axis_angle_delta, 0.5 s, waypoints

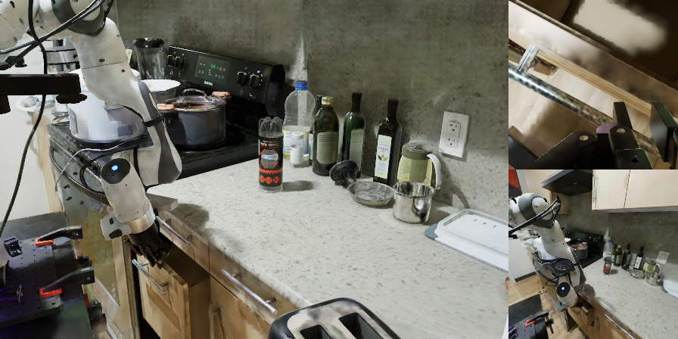R 400 126 306, 27 25 -93, 64 -77 -2, 20. Camera 162 -957 996, 42 83 -36, 89 -45 -1

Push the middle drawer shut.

position: -4.3 -3.7 -5.3; rotation: -0.24 -0.10 0.97 18.2; gripper: 2.0
